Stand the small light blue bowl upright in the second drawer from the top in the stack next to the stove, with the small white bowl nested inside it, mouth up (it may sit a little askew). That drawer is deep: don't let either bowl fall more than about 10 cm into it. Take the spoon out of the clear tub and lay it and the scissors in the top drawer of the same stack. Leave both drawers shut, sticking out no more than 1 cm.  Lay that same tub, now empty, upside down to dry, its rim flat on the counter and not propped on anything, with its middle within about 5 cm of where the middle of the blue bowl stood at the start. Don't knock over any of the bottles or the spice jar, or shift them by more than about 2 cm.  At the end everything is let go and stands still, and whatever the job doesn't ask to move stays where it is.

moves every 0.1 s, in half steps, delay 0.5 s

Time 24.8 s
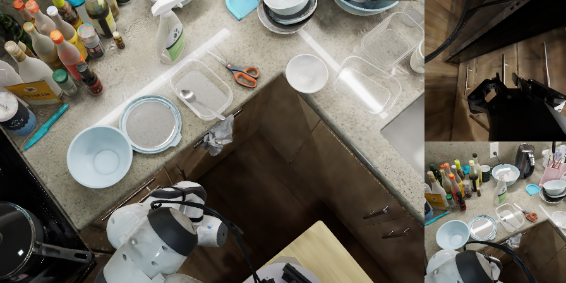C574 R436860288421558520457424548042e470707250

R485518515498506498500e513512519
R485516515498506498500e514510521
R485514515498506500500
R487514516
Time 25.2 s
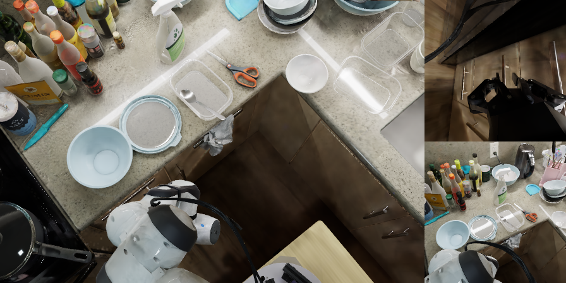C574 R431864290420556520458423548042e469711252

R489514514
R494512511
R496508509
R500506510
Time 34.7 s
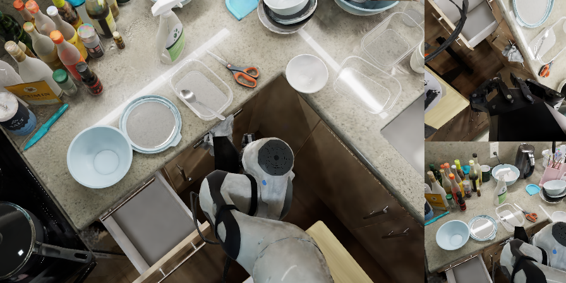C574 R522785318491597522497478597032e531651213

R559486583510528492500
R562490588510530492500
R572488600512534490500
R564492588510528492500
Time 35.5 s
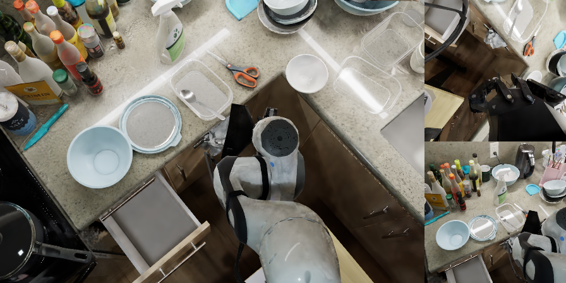C574 R535778335504595532520468593038e530652220

R567524593507520493500
R563528590507518493500
R563528590507518493500
R558528585507518495500
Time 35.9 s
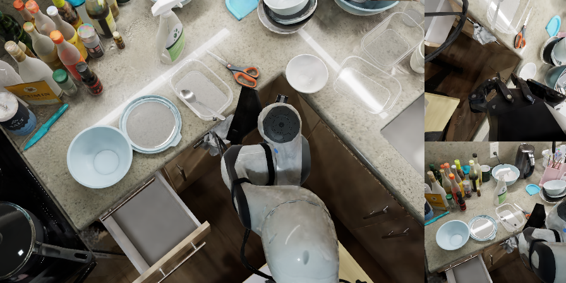C574 R541777343509594534529465589038e529654225

R547524571505514497500
R540520563505512497500
R538518557504512499500
R536514552506512499500
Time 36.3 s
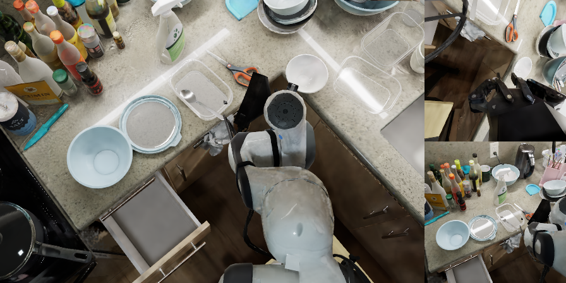C574 R550780354515592536536461585038e528658235

R535514548506510499500
R532512543504510499500
R531512541504510499500
R531512541504510499500
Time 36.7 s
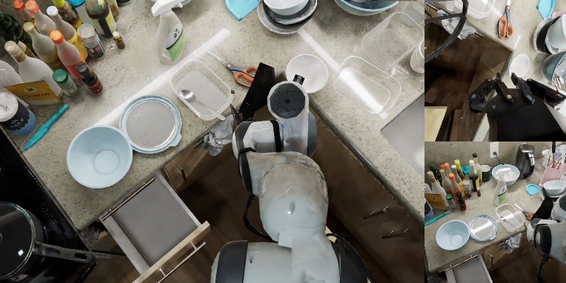C574 R554783360518591536539459582038e527661243

R531512541504508499500
R525512536504508499500
R522510531504506501500
R519508526504506501500
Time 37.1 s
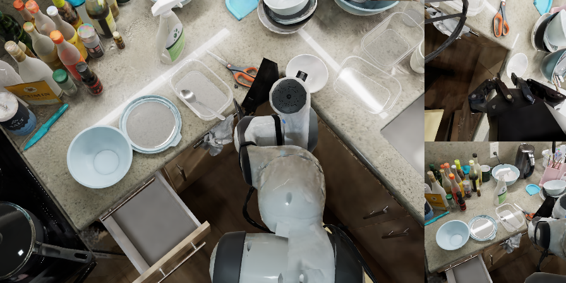C574 R557784364520591537541458581038e526663246

R518506524
R518504522
R518504522
R516506520
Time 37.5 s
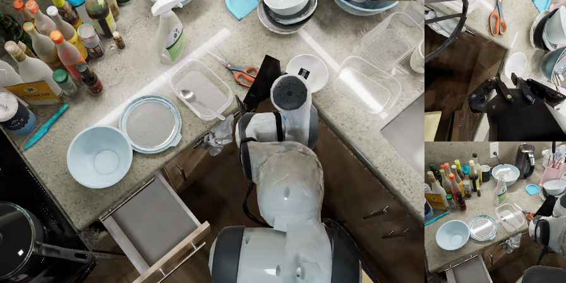C574 R558785366521590537542457580038e526665248

R509506516
R502506511
R495502505
R494500501
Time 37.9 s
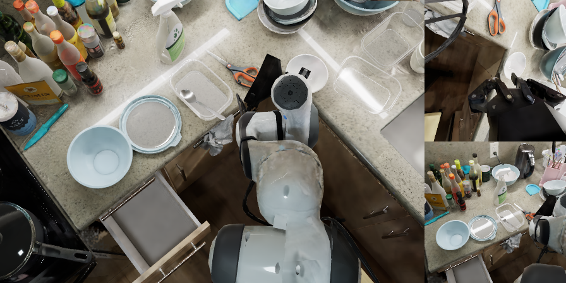C574 R559785367521590538543457579038e526665249

R496496497
R499496496
R501496494
R501496494
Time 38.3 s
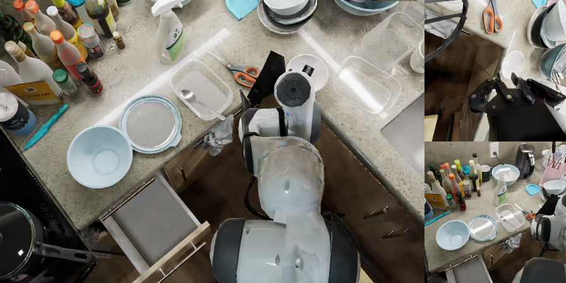C574 R561786369522590538544456578038e527667251

R501496494
R499496494
R499496496
R499496496
R503520505
R509544516
R514564523
R516574532
R517572536
R513556535
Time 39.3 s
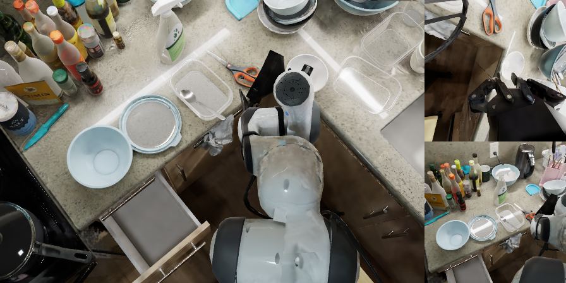C574 R561786370522590538545456578038e527667251

R511546535
R508538530
R509534528
R507532526
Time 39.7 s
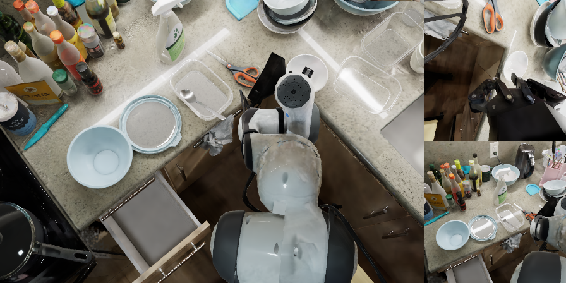C574 R562792370521590538547457577038e527670255

R507532524
R507532524
R505532524
R506528522
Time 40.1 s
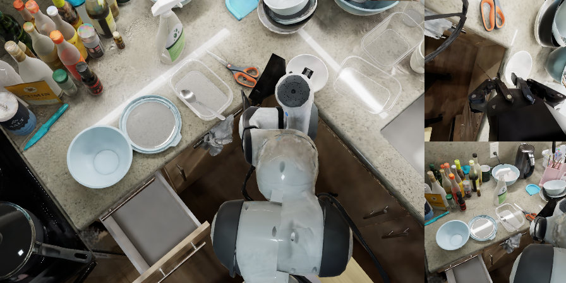C574 R563797373521590538547457577038e527674259

R504522519
R503518517
R501514515
R502512513
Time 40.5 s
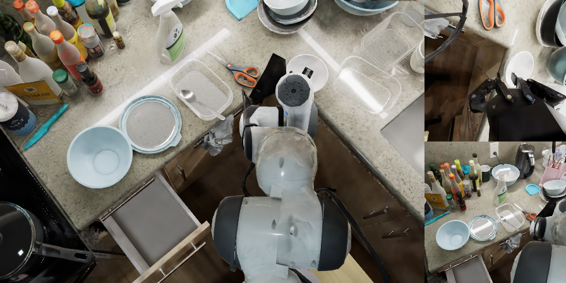C574 R564800374521590538547457577038e527676261

R502512511
R502510509
R501506504
hold
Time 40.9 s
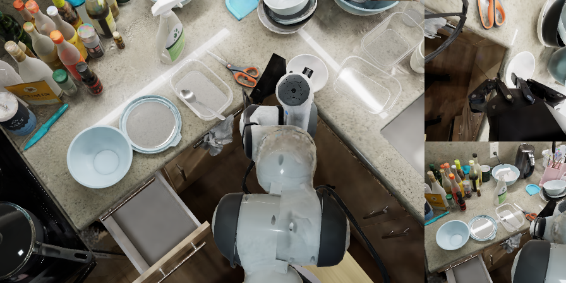C574 R564802375521590538546456577038e527678263

hold
hold
R498496498
R498498498
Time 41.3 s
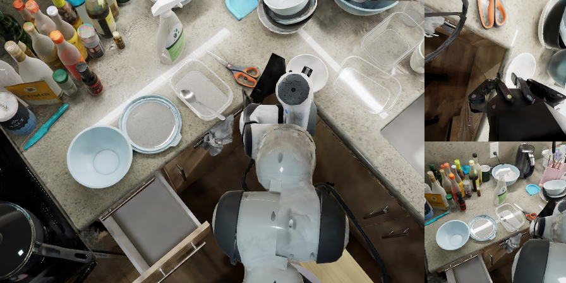C574 R565803377521590538545456578038e527679264

R498498498
R498498498
R498498498
R498498498
R498498498
R498498498498500500463
R498498498498500500463
R498498498498500500466
R498498498498500500476
R498498498498500500486
